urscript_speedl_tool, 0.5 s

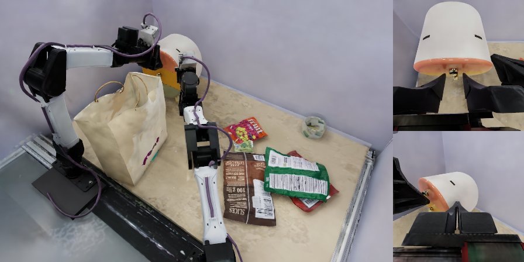R -53 606 938, -14 -28 95, 99 0 14, 0. L -171 611 965, 51 42 75, 83 0 -56, 44. Camera 819, 0 73 68, 100 0 0

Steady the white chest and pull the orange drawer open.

speedl(in_tool([0.001, 0.001, 0.001, 0.00, 0.00, 0.00]), a=5) # right
rq_move(255) # right
speedl(in_tool([-0.005, -0.001, 0.001, 0.00, -0.02, 0.00]), a=5) # left
rq_move(128) # left
